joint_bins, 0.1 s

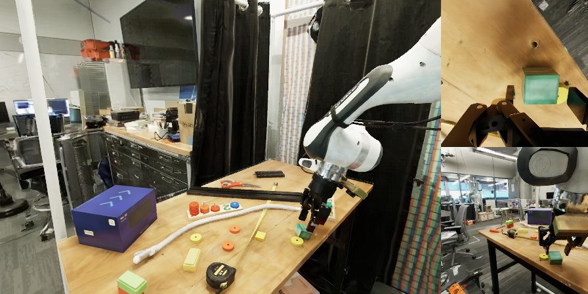R joints -7 -10 -20 -154 27 144 -95, 395 -141 45, 19 26 -95, -73 69 5, 59. Camera 125 469 470, 71 -66 -25, -68 -73 -3

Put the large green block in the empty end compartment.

129 129 128 128 130 129 127 180
